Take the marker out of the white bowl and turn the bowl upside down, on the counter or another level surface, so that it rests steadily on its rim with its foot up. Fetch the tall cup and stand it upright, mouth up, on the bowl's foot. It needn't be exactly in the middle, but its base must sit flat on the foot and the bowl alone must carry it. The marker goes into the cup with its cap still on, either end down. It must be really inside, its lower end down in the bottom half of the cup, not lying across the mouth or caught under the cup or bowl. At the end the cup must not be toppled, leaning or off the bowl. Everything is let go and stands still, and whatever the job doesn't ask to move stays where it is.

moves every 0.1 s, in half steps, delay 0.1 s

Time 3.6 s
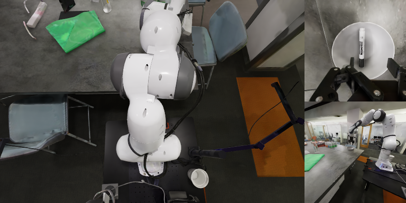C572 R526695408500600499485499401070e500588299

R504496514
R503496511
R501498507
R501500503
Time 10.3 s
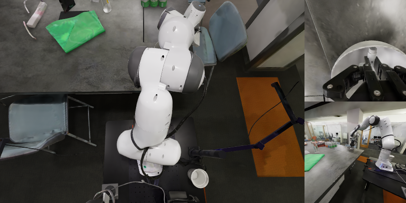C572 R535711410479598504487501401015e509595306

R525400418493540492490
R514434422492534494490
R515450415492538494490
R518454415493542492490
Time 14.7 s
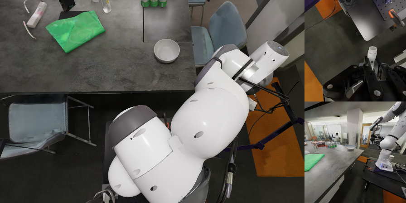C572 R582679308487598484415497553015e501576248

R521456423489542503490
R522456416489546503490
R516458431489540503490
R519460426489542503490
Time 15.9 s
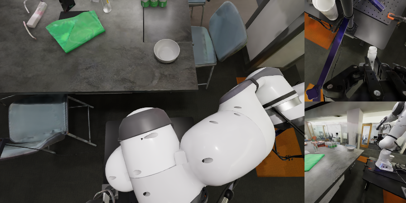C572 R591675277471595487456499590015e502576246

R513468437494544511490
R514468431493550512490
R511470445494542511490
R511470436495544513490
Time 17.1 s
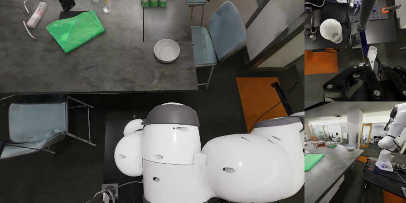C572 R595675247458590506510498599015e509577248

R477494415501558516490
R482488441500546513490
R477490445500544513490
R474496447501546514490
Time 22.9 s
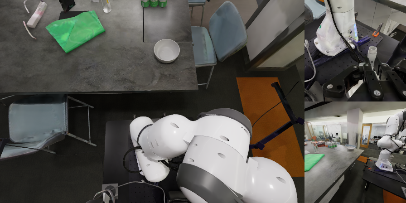C572 R555704225444557560574502567015e535585251

R517566477
R516558479
R515546481
R514542482
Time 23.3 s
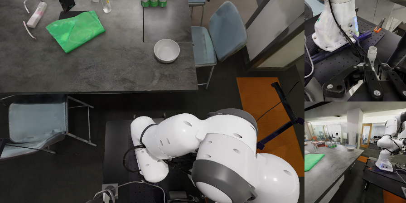C572 R555712224444557560574502567015e542590252

R516538483
R516538483503502495490
R516540483503502495490
R513538484
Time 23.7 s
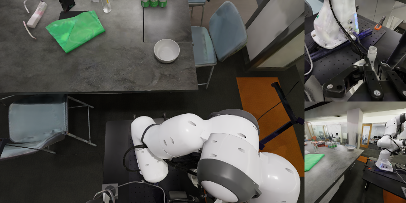C572 R556714224444557560574502567015e545592253

R513538484
R510534485
R510528485
R509524487
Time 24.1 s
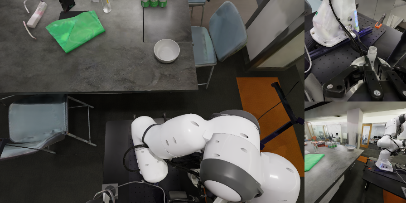C572 R556717223444557560574502568015e547593253

R511522488
R511522488504504497514
R511522488504504497510
R508520489504502497510
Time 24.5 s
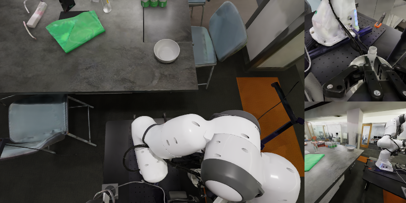C572 R557717223445557560574501567019e547594252

R505514491
R503508495
hold
hold
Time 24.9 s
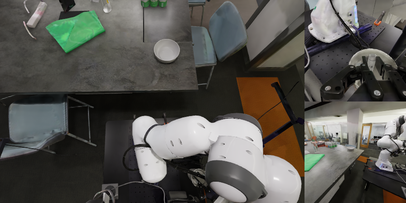C572 R557720221445557561575500567025e550596251

R501494503
R500494504
R498496504
R498496504
R498496504
R498496504
R498496504
R498496504
R498496504
R498496504
R498496504
R498496504
R498496504
R498496504
R499498502
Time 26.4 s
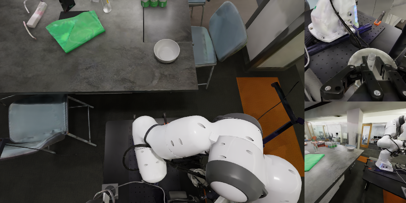C572 R558720221445557561574500567025e550596251

R499498502
hold
hold
hold
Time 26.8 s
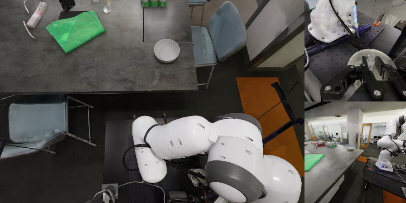C572 R558720222446557562575499567025e550596251

hold
R502484496
R504468493
R513430489
R520396483497498501500
R545382497495490497506
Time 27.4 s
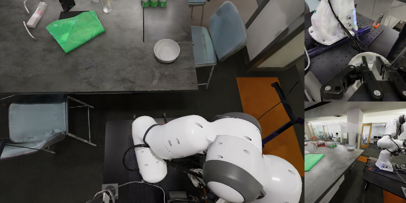C572 R558713222445556562575500566025e546593252

R566380512492484494506
R577404534490478493509
R578426546489474494500
R573446550488472496500
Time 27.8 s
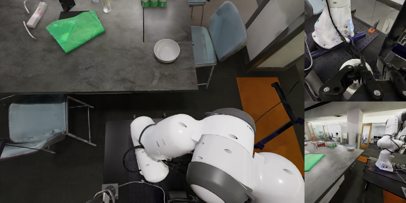C572 R567699224444560557571499571033e538587252

R552466534489476499500
R549472535490476497500
R549470540490476497500
R558466549489472494500
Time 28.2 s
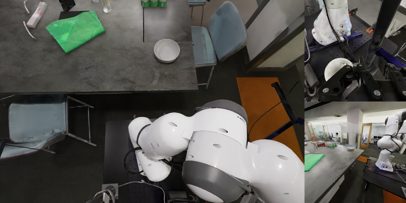C572 R575694232440564548562500578036e534585255

R547470539491478495500
R543470548491474495500
R536470555491474495500
R537470567489470494500
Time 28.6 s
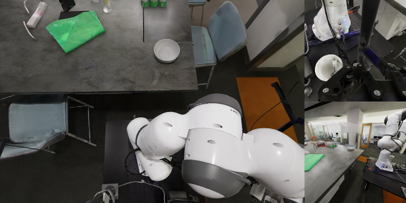C572 R582689241437567538552501585036e532584258

R529476552491476495500
R521480559490474493500
R511484565490472493500
R507486576490470490500
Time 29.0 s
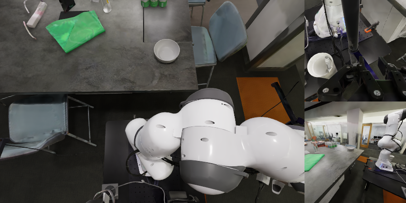C572 R585686250435570529543502590036e529583260

R506494562491476491500
R497500566492476489500
R489504567493474487500
R484506577494472486500
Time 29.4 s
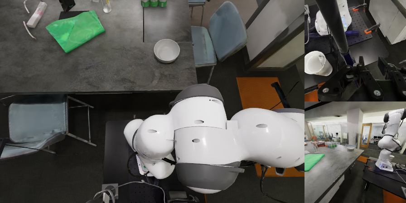C572 R586683261434573519532504595036e525581261

R486506565493476487500
R482506568493476487500
R481508569494474486500
R478508579494472486500
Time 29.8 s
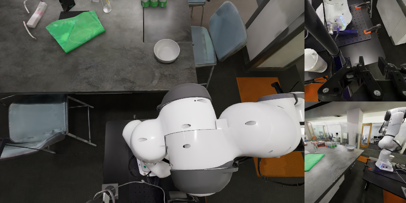C572 R583683273436576509520506598036e520579260

R482508563495476488500
R481510567495476488500
R480510568496474486500
R475512577497472485500
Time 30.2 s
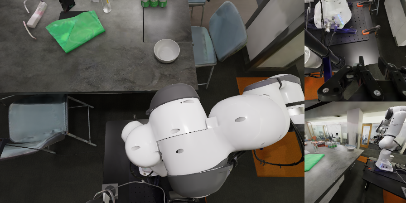C572 R580682284439579500509507599036e515578259

R481512562498476487500
R477512565498476487500
R476512567498474487500
R473514576498472487500
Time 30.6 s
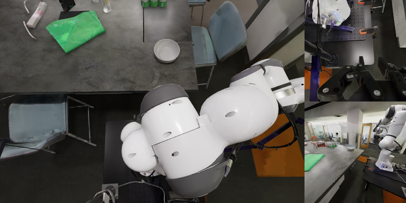C572 R576683295444582493498507600036e512577259

R479514561497476489500
R477514565498476487500
R476516567498474487500
R471516575499470486500
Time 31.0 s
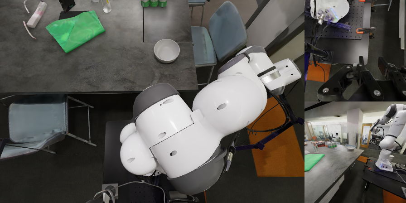C572 R571683306449585486487508599036e510577260

R474516561498476487500
R473518565499474488500
R472518566499474488500
R468518573500470487500
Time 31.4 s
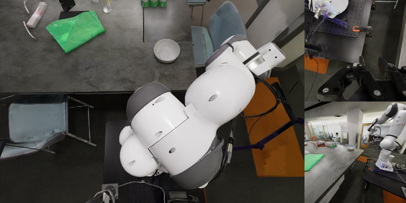C572 R566683316456588480476509597036e509576262

R474518561499476488500
R471520564499474488500
R472520566499474488500
R467522575500470487500
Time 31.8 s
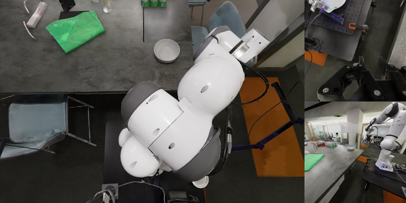C572 R560684327464590476464511593036e507576264

R474522561501476489500
R472524566500474491500
R472526569500474491500
R468528578499470488500
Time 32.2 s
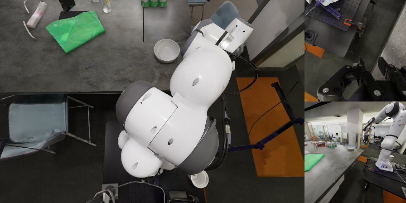C572 R554684336471592474456511589036e506576265

R476528567498476490500
R475528573498474490500
R474530579498474490500
R471530589501470489500
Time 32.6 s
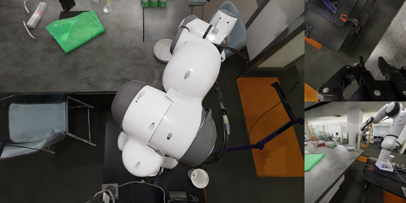C572 R548685345478594473447512584036e504576267

R479530575498474490500
R475532577498474490500
R473532581500474491500
R466534590500470491500
